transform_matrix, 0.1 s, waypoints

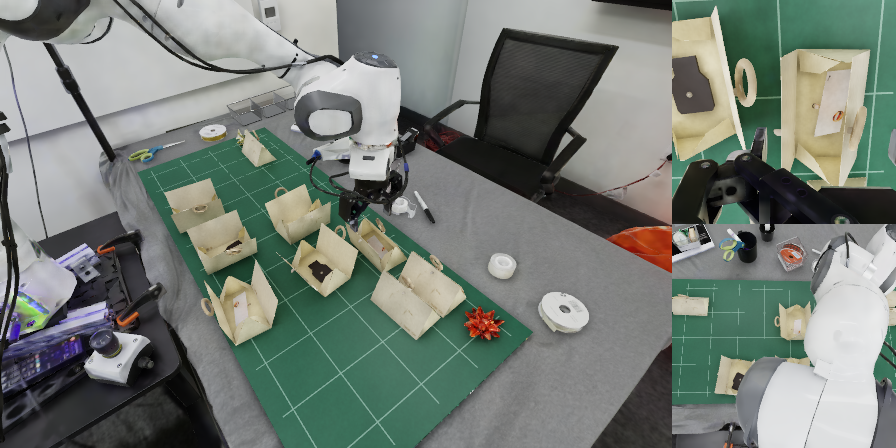R 646 -293 107, 0 1 -100, 100 -6 0, 88. Camera 270 -725 627, 40 62 -68, 81 -59 -5
matrix: 0.064 0.998 -0.004 0.646 0.998 -0.064 0.007 -0.293 0.006 -0.004 -1.000 0.107; gripper: 0.088

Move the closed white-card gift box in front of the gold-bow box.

matrix: 0.056 0.998 -0.003 0.648 0.998 -0.056 0.001 -0.295 0.001 -0.003 -1.000 0.085
